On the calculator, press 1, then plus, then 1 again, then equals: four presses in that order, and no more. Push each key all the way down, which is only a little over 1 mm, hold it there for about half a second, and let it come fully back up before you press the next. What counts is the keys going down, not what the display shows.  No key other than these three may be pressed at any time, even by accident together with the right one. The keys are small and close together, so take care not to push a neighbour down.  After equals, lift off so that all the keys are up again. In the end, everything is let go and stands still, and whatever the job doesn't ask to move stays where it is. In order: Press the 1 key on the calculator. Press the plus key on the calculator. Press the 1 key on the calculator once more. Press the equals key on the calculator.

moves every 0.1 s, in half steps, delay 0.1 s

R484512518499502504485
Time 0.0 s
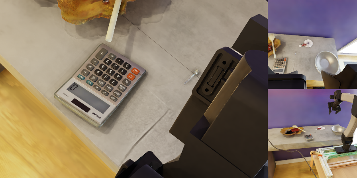C566 R531614286549565558577500436073

R466526534500502507485
R455540549499504512479
R449556557498508516493
R451572553494512518491
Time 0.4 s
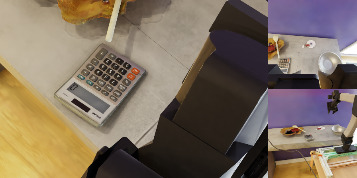C566 R526614292547565560578502437045

R465568536492512517507
R464568533493514515483
R464568538493514515484
R453574547495512516500
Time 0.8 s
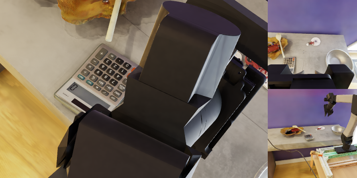C566 R519621299544568558576506435028

R461570538493510515505
R464572533493512515483
R463572535495512514484
R456580544495512516500
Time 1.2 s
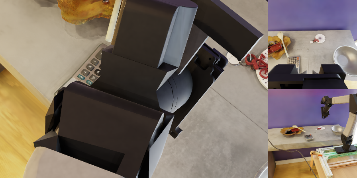C566 R513628306541572557574511433013

R463574532493510512505
R464578530492510514484
R466578532495512514484
R458586538496510515500
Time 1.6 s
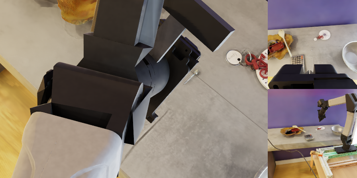C566 R506636313538574555571515431002

R465576529495508514500
R465580526495508514500
R465582529495510514500
R459592534495510514500
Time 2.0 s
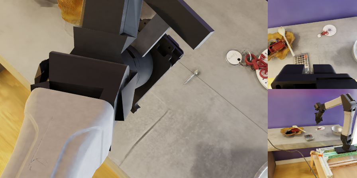C566 R501645319534577554568519429000

R465584523493508512500
R468586518493508512500
R473582519496508512500
R470584520495508514500
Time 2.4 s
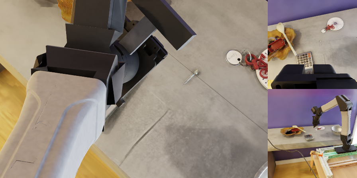C566 R496654325532579552565522427000

R469584514493506512500
R474568505494504511500
R478558503495504509500
R479552501495502509500
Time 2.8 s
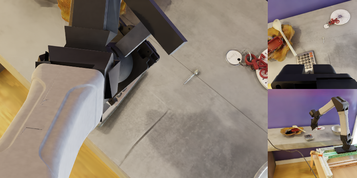C566 R493663328530581551562524425000

R478554499494502508500
R479554494493500510500
R480552493493500510500
R482550491492500507500
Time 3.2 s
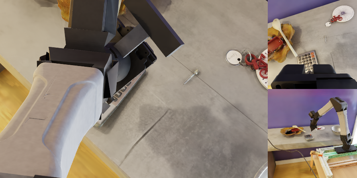C566 R492666330529581552561527425000

R482552491492500507500
R481552488491500505500
R483546487491500505500
R485542483491500505500
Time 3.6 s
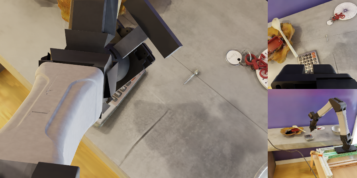C566 R491668332528581552560528425000

R488536483491500505500
R488536483491500505500
R489536481491500505500
R489536481489500504500
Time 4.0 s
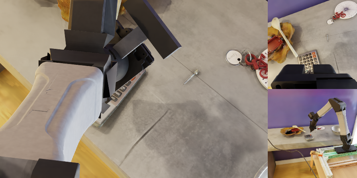C566 R491669332527581552559528425000

R489532481490498503500
R491522485493498502500
R495510491
hold
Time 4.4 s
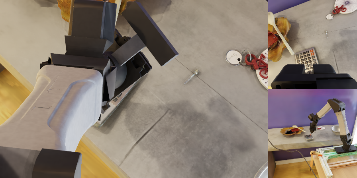C566 R490673330526583549559526424000

hold
hold
R507500508506512502500
R512500517512524504500
R516504528518536506500
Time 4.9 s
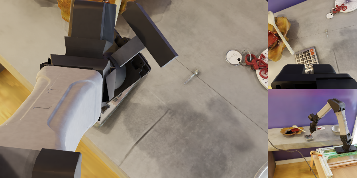C566 R489673330525583549558528423000

R525506537524544505500
R528508539525548507500
R530506543530550508500
R532504544531550509500
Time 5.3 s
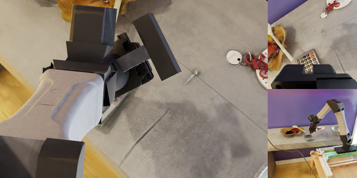C566 R491676333531581550541536416000

R530504543532546507500
R525500537526536505500
R523498533524532505500
R520496530522528504500
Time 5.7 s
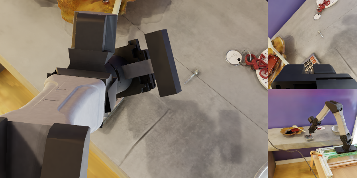C566 R494678338538576552523547415000

R519496527522526504500
R519500525520524503500
R517500518516520502500
R517502518515520504500
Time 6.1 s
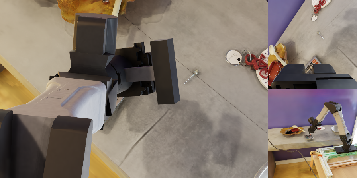C566 R495679341541573554512555417000

R515502517516522505500
R513500515513518503500
R513500510509514502500
R510496507506508499500
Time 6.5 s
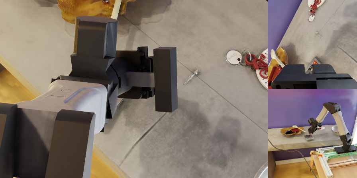C566 R496680342543572555503559419000

R508494506505506496500
R508494506505504496500
R508494506505504496500
R506496502
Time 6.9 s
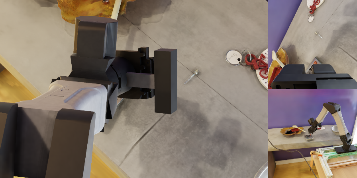C566 R497680343544571555502561421000

R504498501
hold
hold
hold
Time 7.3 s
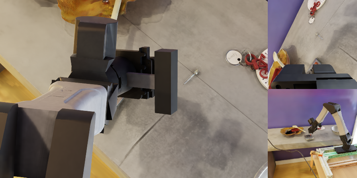C566 R497680343545570556501562421000

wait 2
R501508496497500500500
R500514493494500501500
R500522490493500500500
R500528490492500501500
R500532487490500500500
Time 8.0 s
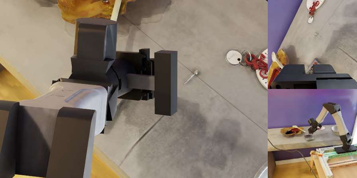C566 R497681343545570555501561421000

R500532487490500500500
R499534484489500501500
R499536479486500502500
R498544473483500502500
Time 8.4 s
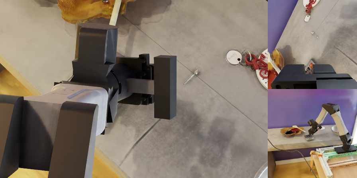C566 R497685342545572553501559419000

R496556466479500501500
R498544473483500502500
R497534480486498502500
R500490497499498502500
R502446514510498500500
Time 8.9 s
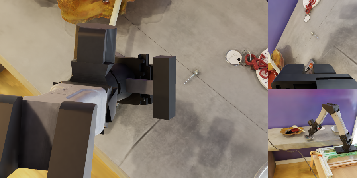C566 R497685342546572552501559419000

R503426520516498499500
R502406524518498499500
R488416526518492506500
R472438524516484512500
R454474520510478520500
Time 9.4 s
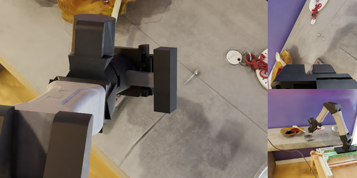C566 R497677344546568557501564423000

R449494521509474525500
R451498521509476522500
R459504521508478519500
R467514520508482516500
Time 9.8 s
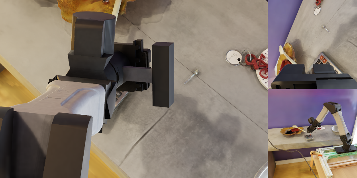C566 R491676346534570563502567425000

R471514518507484513500
R481506515507488508500
R489498517509492505500
R494496521510494503500
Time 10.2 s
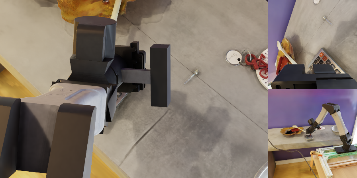C566 R488680348527570566502568427000

R495500519509494502500
R496508512506496502500
R497508510503496502500
R497506508
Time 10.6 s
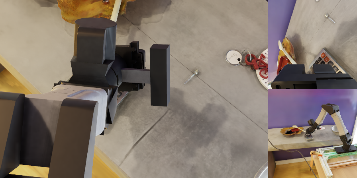C566 R488681349526568568503570429000

R497502508
R497496508
R497494508
R497492508
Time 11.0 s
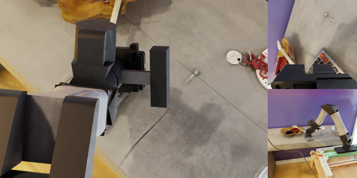C566 R488683349526569568503570429000

R498494506
R498494506
R501494506
R501494506
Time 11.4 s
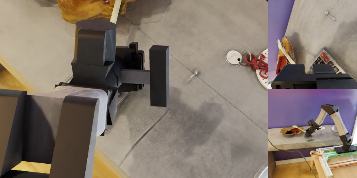C566 R487682350525568569503570429000

R501494506
R501496506
R502496504
R502498504
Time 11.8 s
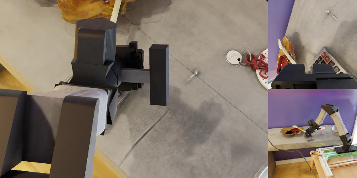C566 R487682350524568569503571429000

hold
hold
hold
hold
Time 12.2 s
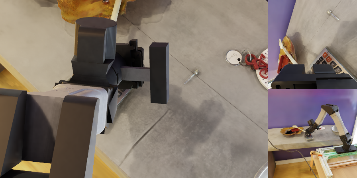C566 R487682351524568569503571430000

hold
R502506497
R504508495
R502514494498502499500
R500518493496502499500
R500524490
R501526488494502501500
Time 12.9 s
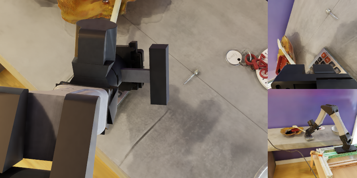C566 R487683350524568569503570429000

R502532484492502501500
R500538480489502501500
R499548474484502501500
R498560466482500501500
R499548472484502501500
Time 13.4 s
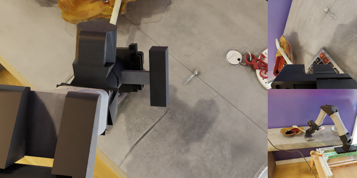C566 R487685350524569569503570429000

R500536477487502500500
R500494493498502499500
R505452506508502499500
R506450505507502498500
R505448504507502498500
